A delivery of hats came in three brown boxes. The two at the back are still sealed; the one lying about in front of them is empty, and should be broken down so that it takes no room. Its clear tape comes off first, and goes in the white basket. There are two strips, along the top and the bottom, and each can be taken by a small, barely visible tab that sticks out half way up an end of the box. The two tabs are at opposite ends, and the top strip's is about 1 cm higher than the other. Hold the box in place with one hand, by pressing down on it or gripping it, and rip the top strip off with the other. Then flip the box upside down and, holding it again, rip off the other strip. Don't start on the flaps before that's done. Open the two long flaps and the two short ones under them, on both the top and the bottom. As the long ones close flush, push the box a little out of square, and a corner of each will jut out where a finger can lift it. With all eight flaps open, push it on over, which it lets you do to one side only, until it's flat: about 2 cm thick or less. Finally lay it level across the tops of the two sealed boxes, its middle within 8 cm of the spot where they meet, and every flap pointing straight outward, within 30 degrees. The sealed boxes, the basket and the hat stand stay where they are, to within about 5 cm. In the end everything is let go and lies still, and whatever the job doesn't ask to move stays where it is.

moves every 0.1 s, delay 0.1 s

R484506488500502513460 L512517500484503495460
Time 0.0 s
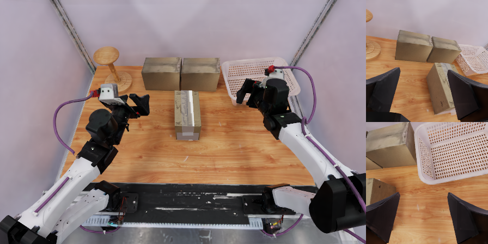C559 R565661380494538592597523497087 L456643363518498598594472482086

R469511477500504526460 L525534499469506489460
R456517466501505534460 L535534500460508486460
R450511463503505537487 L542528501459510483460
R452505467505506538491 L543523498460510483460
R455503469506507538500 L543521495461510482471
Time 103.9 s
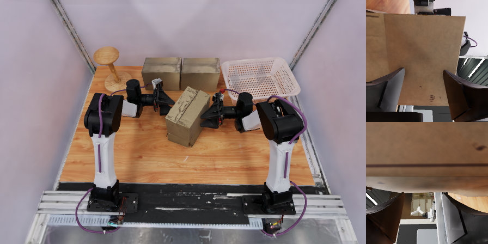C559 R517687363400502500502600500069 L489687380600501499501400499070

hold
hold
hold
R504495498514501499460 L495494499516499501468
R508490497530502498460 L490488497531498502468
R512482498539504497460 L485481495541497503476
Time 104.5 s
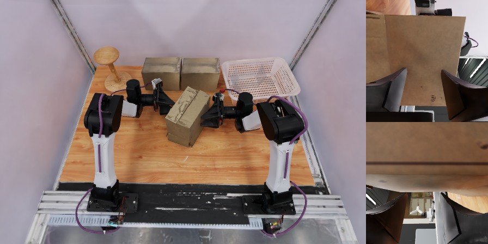C559 R518685362400502500502600507031 L488688381600502500502400492040

R513477501544505497469 L483471492545497503500
R512485507534508496473 L485475488540497505500
R511496512524511495488 L488487484533498507500
R511508521514515494500 L489502479528498510500
R513515529509519493500 L490509475526498512500
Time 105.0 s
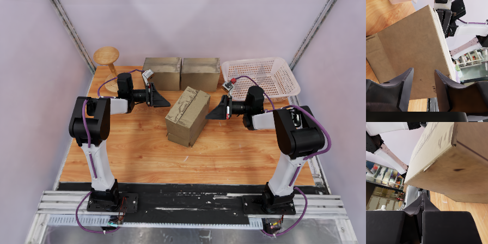C559 R523676362400503509507587549000 L483680379600507507510415448038

R516517537509524493500 L488511471528497515500
R518518541509527492500 L487510470532497516500
R520517543510528492500 L486508469534496517500
R521514546512529492500 L486507470536496518500
R522512547513529492500 L486508471535496518500
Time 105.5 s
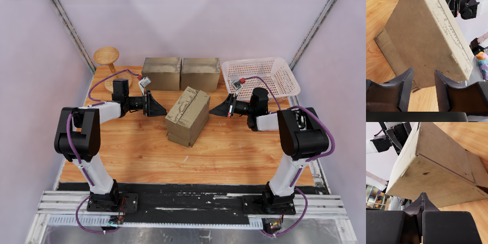C559 R529682374407509536528581551000 L478683369596521517526442423038

R524512547513530492500 L486508473535496518500
R521513545512529492500 L486509473535496518500
R518516542511528493500 L486509473535496518500
R506517537507520495500 L489506476534496517500
R494518533503512497500 L494503479534496515500
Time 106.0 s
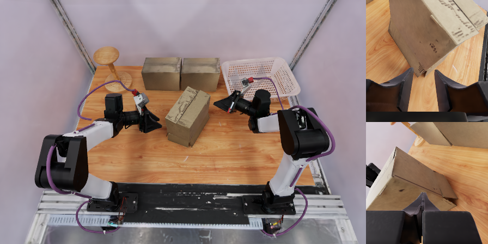C559 R536684387423510563549572549000 L472686358589532534541481411038

R484513529501506498500 L505501486524498510500
R476503528503502499500 L512500492514500505500
R478498523503501499500 L515499500507501502500
R482501518 L514500500503502500500
R489507512 L509502499
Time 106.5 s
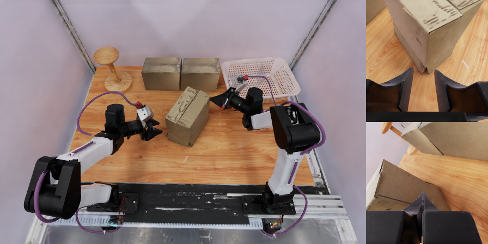C559 R530685394425510565551571548000 L475686354586532540542502409038

R493508510 L506502498
R495509509 L504500498
R495507508 L504499498
R495506508 L504500497
R494506508 L504500497
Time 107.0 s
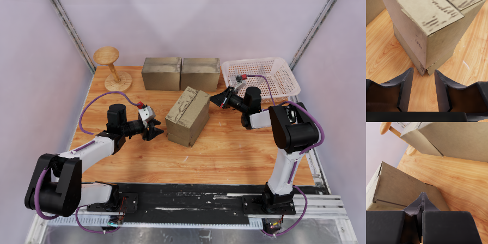C559 R529686395426511566552571547000 L475687355586532540542502409038

R495505507 L504500497
R497503504 L503501497
R499500502 L501502497
R500498502 L500502497
R500497501 L500502497
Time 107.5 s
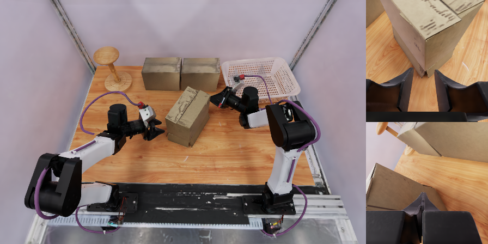C559 R528688396426512567553571546000 L476687354586532540541502409038

R500498501 L500501498
hold
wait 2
R497498496502500501500 L508498505
R495497493502501501500 L516497510501499500500
R493498491501502501500 L521497511501500500500
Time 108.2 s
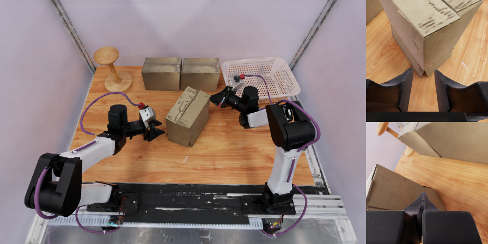C559 R528687397426510567553570548000 L478688353587532538540500408038

R493501488 L521494513502500500500
R496501487499506501500 L515489517504502500500
R498498488499510501500 L512489517504505499500
R499495488500514501500 L509490517504507500500
R498490488501515502500 L508492513504510500500
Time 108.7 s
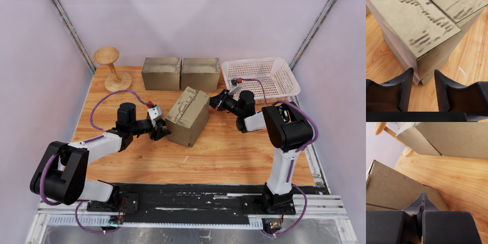C559 R525690393431512572557570543000 L484689356588533533536498407038

R493488484501513503500 L508491513504510500500
R486489479500509503500 L508490515504509499500
R486489481500504504500 L506490512504507499500
R489490484499501504500 L503490510505504499500
R495491490499500504500 L501490508505502500500
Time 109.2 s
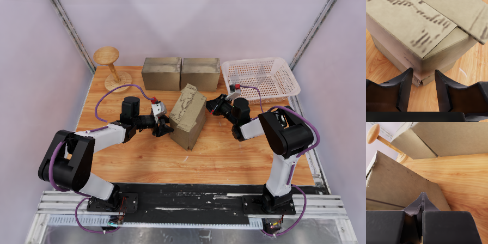C559 R522690390441512580563568537000 L487689358591533525527497404039

R499491492499500503500 L500490508505501500500
R499491492500499503500 L500490508504501500500
R499492492500499503500 L500490508504501500500
R499492493 L500491507504501499500
R498494495 L500493505503501499500
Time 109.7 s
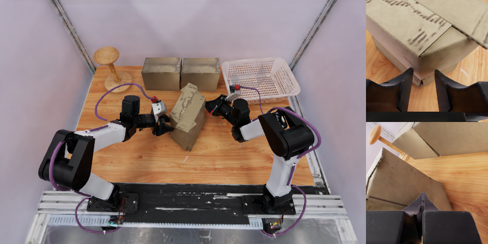C559 R523689389442511580562570536000 L487688359591533525526500404039

R497496496 L500497502
R497498498 L501498501
R498500498
R498500499
hold
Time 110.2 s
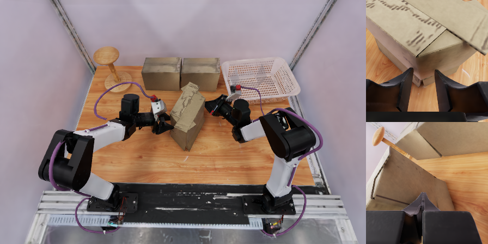C559 R522687388441510580561571536000 L487687360592532525526501403039

hold
hold
R502502502499498499500 L489498497499498499500
R504502504499497499500 L478497492499496498500
R507502508499496499500 L476491490493491493500
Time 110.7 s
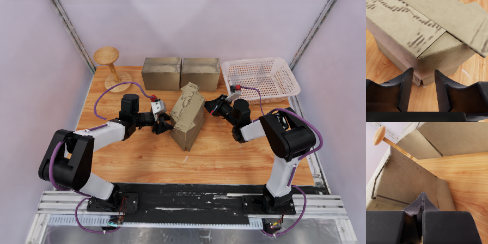C559 R521687387439510578560571538000 L485687361591531526527501404039

R512502514 L480487485488487488500
R515503518498499499500 L492485482480484480500
R517507520497501498500 L499484482475481475500
R516511517493499498500 L502485483471478472500
R514515514490498498500 L503482486469476470500
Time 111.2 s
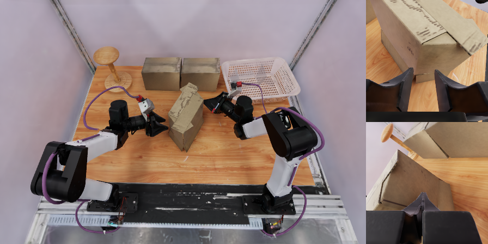C559 R522684389434507574556571543000 L480683355591520537541476412039

R511513512487495499500 L503481488469473470500
R510511510484494500500 L503483489468472469500
R509507509483493501500 L502486489467471470500
R509504507483493502500 L500488492467470470500
R509501506483493502500 L498491493466469470500
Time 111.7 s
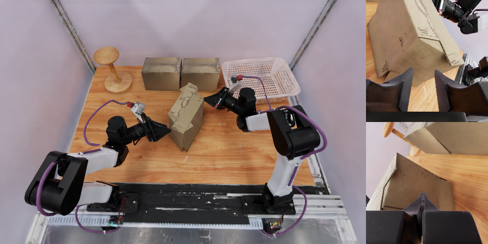C559 R523683391426513566550576541000 L483679349582509556547434441039

R508498506483492502500 L495494494466468470500
R508495506484492502500 L493498494466467471500
R508494506484492502500 L491501495466466472500
R509495506484493502500 L490505494465467474500
R509497506484493502500 L488509494465468475500
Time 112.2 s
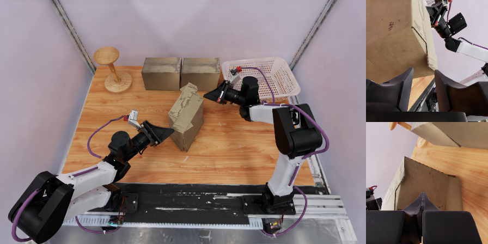C559 R523677392417518553542583537000 L487671342568504573530407478039

R509498507486495501500 L488512494469471479500
R510501508487496501500 L489515494472475483500
R510507509489498500500 L491515496479481489500
R511510511490500499500 L493511498485487493500
R511514511491502499500 L492507502491490496500
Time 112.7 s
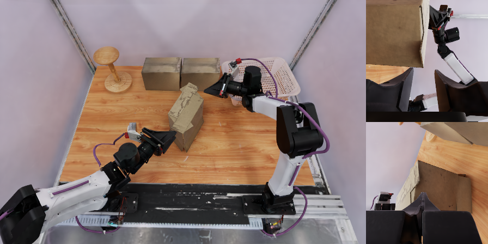C559 R522671393412518545536586536000 L489670336557511582509401507039

R511515510492503498500 L492505504495492498500
R511515509493503498500 L492504505497493500500
R511514510494504498500 L493504504498494500500
R511514510495504498500 L494504503498495501500
R511513511495504498500 L495503503499495500500
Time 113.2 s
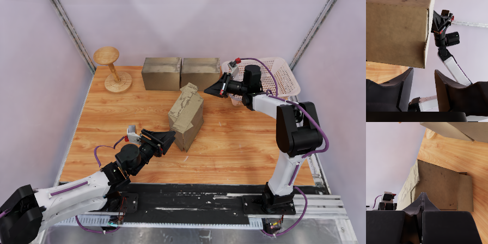C559 R523671393412519544536587534000 L489671337554513583507401511039

R510512510496504498500 L495503502499496501500
R507509507497503499500 L496502502499497500500
R503505503 L497502501
R500501502
hold
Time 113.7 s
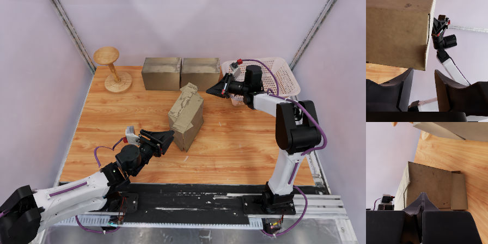C559 R525675395414522545538588528000 L487671337550514585507401512039

hold
hold
hold
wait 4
R495499500501501500500 L502491503507503496500
R490499501501503500500 L503481507514505491500
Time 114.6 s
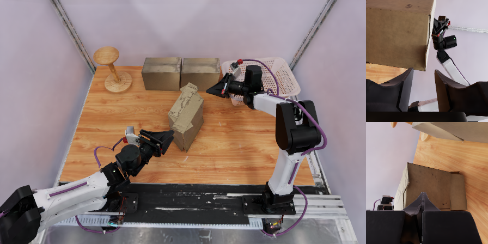C559 R525675396414523546538588528000 L487671337551514585506401512039

R484500500501503500500 L502485511514504492500
R479501497 L501494512511503495500
R477503495 L503492508510503496500
R480505496 L504487506510502496500
R485507499 L505487506509502496500
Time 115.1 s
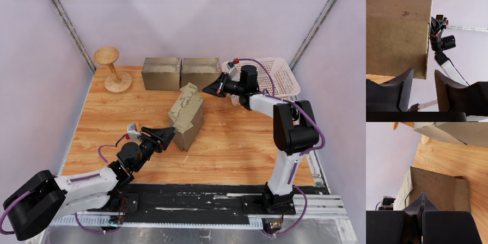C559 R519674396415522548539587530000 L488672343552506585502400505039

R487508501497501501500 L505489506508501497500
R486507501497501501500 L505493508507501498500
R485504502 L505496509506501499500
R488499502 L503493508506501499500
R491496502 L502488505506501498500
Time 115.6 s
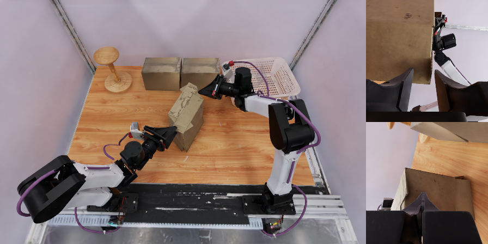C559 R515677396416523548540588527000 L490676345552507585504400505039

R495495502 L502482503507501497500
R496496501 L502483502506501497500
R496496501 L502486502506501498500
R496496500 L502487502505501498500
R496496500 L501489502505501498500
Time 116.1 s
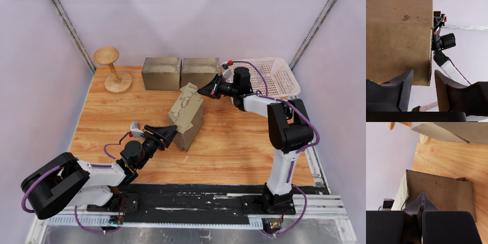C559 R515677397416523549540588527000 L490673346553502585502400502039

R497498500 L501493501
R498499500
hold
hold
L500502500
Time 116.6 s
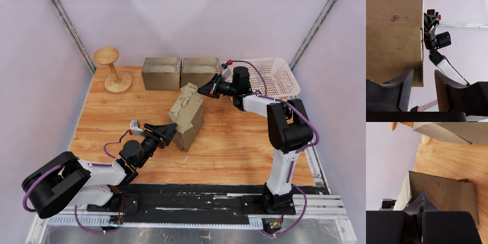C559 R514676397416522549539588528000 L490670346553499585500400498039

L500503500
L500502500
L500502500
hold
hold
R500499499 L500501500499499500461
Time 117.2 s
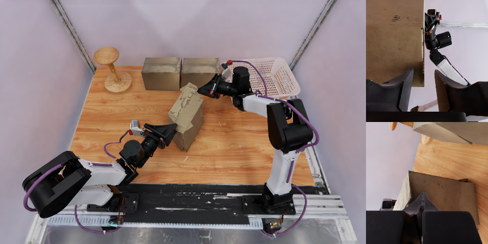C559 R514676397416522549539588527000 L490671346553499584501400499039

R500498499 L500501500499500500462
R501497499499499499500 L500501500499499500474
R501496499
R501493498
R501492497
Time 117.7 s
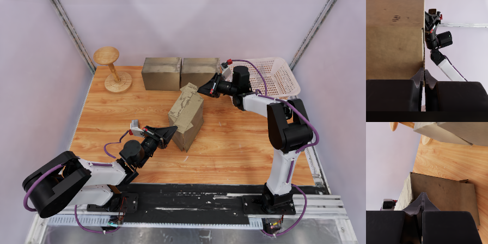C559 R514675398415522549539588528000 L490671346554499584501400499002

R502489496
R502483496
R501478496
R501474496
R498471496
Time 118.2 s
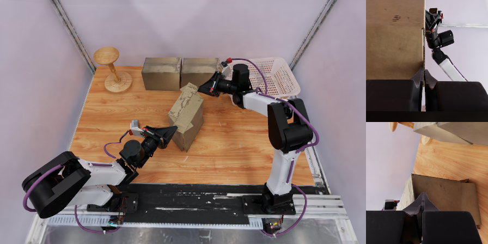C559 R514674398416524548539588525000 L490671346553500585501400499002

R495469495502500500500
R490470495
R486471494
R482471495
R481472496
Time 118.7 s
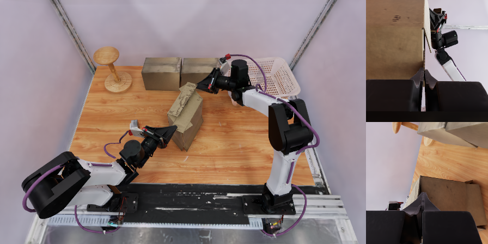C559 R510669399416524548540588526000 L490671346552500585500400499002

R480475499
R480479501
R482485502
R484492504
R491501502498500500500 L501502498500502502499
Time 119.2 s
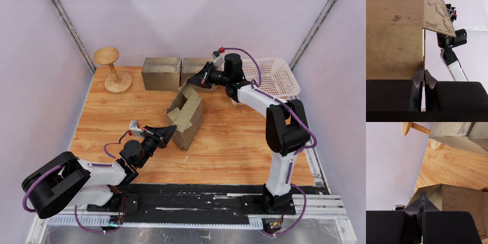C559 R502660400415521549539587530000 L490671347551500586500400500002

R496506500497500499500 L501504498499502502499
R505506503496499499500 L501506498499502506499
R511505508497499499500 L501508499499501509499
R517504513497499499500 L500506499503501520499
R520505514497499499500 L499507499508501530499
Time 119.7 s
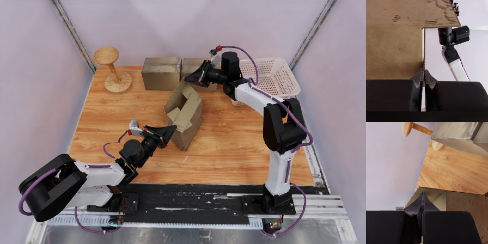C559 R501661402415521547538588530000 L490670347551501586504400499002

R526504517 L499502498514501541499
R526504517 L499499499518500547499
R519504512499500499500 L500495499521499551499
R512504506 L499492500523498552499
R504505503499502498500 L499491501525496552499
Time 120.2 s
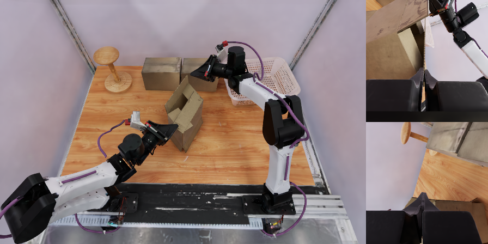C559 R508661409416521550539588528000 L492664345553507585547415477002

R500504505499504497500 L500490501526495551499
R497504508499507497500 L501490501526495551499
R496504511499510496500 L501489502527494550499
R492505510499510496500 L503490503527494549499
R489505509498510496500 L504491502527494549499
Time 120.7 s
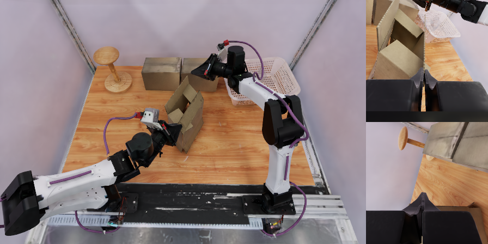C559 R507661412420523556543586526000 L496660342550510586582463457002

R489505508498509497500 L505492501527494548499
R491505508498509497500 L505492500527493548499
R495505505497506498500 L505494500527493547499
R498504502497503499500 L505495500528493546499
R501503500497501499500 L505497500527494545499
